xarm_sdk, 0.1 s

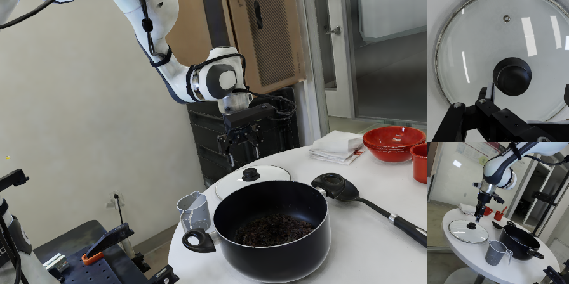R 627 159 98, -3 0 -100, -95 31 2, 76. Camera 93 -501 469, 52 79 -32, 76 -60 -23
arm.set_servo_cartesian([626.7, 158.7, 98.1, 178.7, -0.7, -108.2])
arm.set_gripper_position(766)

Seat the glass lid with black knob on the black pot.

arm.set_servo_cartesian([639.2, 162.4, 69.1, 180.0, 0.1, -108.2])
arm.set_gripper_position(768)
